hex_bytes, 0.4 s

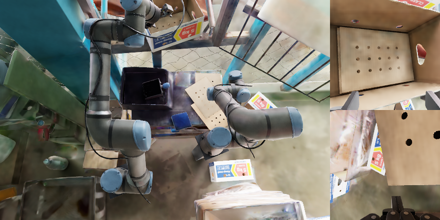R 463 1401 412, 21 85 -49, -34 53 78, 0. L -12 893 727, 36 84 41, 84 -49 25, 87. Camera 2031, 0 95 30, 100 0 0

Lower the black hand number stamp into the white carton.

7FE81B82B800800800FFF800800800800800800014
